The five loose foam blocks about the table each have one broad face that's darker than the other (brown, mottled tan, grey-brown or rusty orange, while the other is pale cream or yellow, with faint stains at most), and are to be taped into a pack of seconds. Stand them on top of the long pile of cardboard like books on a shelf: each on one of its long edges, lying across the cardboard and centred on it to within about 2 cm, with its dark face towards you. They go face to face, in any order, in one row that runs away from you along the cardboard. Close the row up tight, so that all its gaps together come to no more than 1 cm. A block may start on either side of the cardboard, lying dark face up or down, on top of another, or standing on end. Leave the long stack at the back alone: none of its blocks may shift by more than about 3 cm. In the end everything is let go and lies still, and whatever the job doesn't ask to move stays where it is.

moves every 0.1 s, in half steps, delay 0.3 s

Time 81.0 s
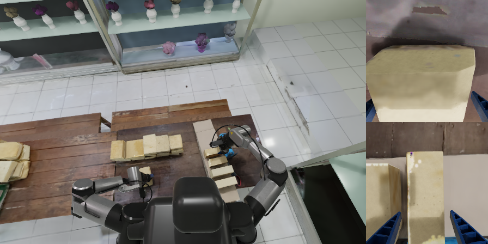C563 R562779334469595492478501597058e606692281 L428807287498600509403500475101e387694256

Re501490502 L501506497500500500460
Re501490502 L499504496498500501460
R504502499 L498502497498500501460
L498502497498500501460
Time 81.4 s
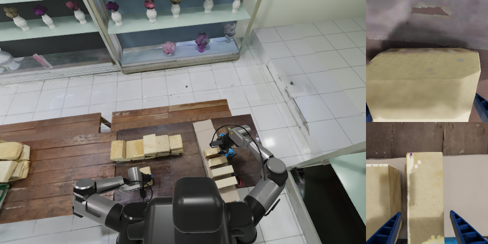C563 R561779334469595492478500598058e606692282 L429809287498600509403500476091e387695257

L498502497498500501460
L498502497
hold
hold
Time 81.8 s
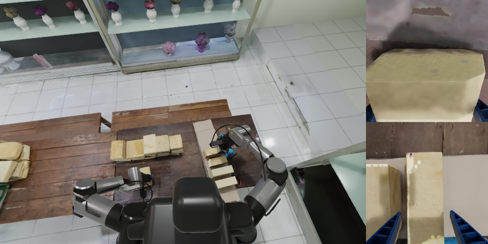C563 R562779334469595493478500597058e606691282 L429809287498600509403500476090e387695257

L499496498
L501492497
L502490499
L504488502
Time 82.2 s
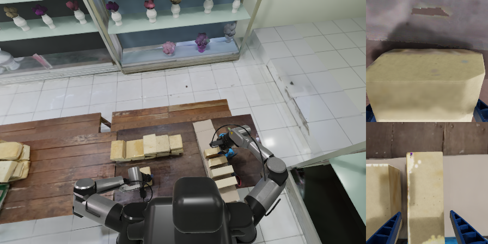C563 R562779334469595492478500597058e606691282 L429809287498600509403500476090e387695257

L502486503
L503486505
L503488505
L503488505
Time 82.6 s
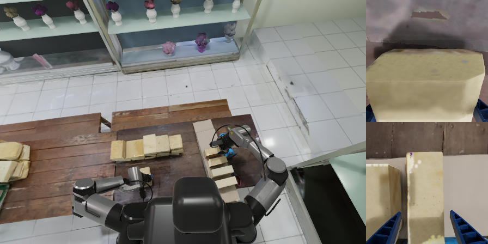C563 R562779334469595492478500597058e606691282 L429807286497600508403499476090e387694257

L502488503
L503486505
L503486505
L503486505
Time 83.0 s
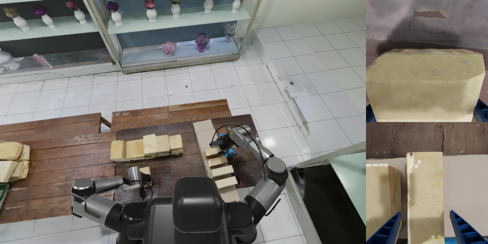C563 R562779334469595492478500597058e606691282 L429805286497600508403499476090e387693257

L502490503
L502494503
L502496503
L502496503
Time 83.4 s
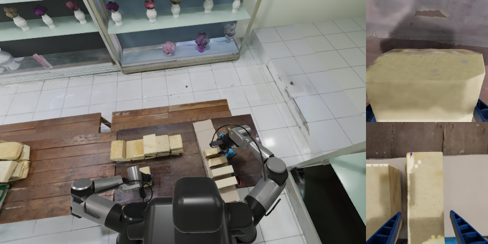C563 R562779334469595492478500597058e606691282 L429803286497600508403499476090e387692256

L502498503
hold
hold
hold
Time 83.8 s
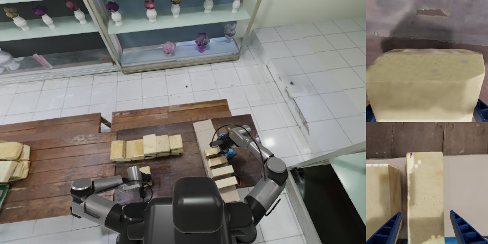C563 R562779334469595492478500597058e606691282 L429803287497600508403500476090e387693257

hold
L524498503501500494490e501506502
L587492507502502477490e506522506
L665478510499506455490e513544508
L724450511499508438490e518564509
L751414515504506427490e525574505
L745378514505504422490e528578498
L714352518504500423490e529574493
